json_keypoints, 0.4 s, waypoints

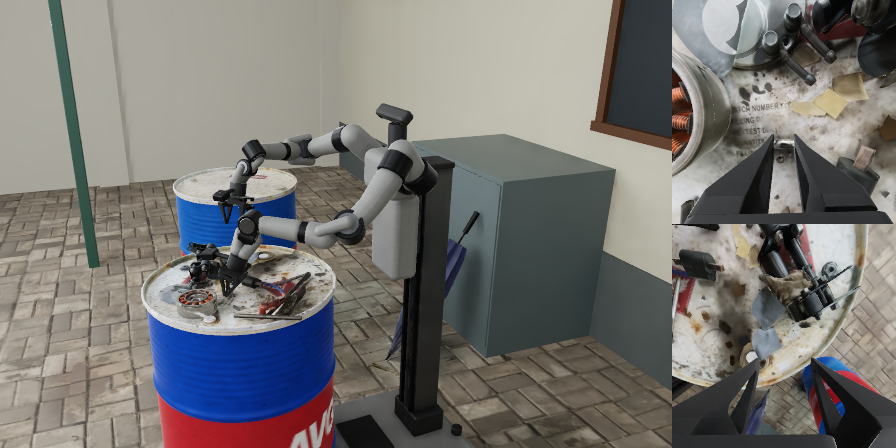R 503 -255 136, 19 17 -97, 64 -77 0, 62. L 597 5 14, 28 -22 -93, -61 -79 0, 23. Base. Camera 934 1631 824, -37 -86 -34, -92 39 0
{"right": {"points": [480.2, -274.8, 252.2, 477.1, -223.7, 136.2, 529.8, -286.4, 136.1]}, "left": {"points": [563.7, 31.6, 126.0, 584.2, -11.4, 13.8, 610.5, 22.3, 13.8]}, "base": [0.0, 0.0, 0.000]}

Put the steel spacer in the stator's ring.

{"right": {"points": [480.3, -275.0, 252.1, 477.2, -223.8, 136.2, 529.8, -286.4, 135.9]}, "left": {"points": [562.0, 29.6, 163.7, 583.4, -12.3, 51.7, 607.5, 18.0, 51.6]}}
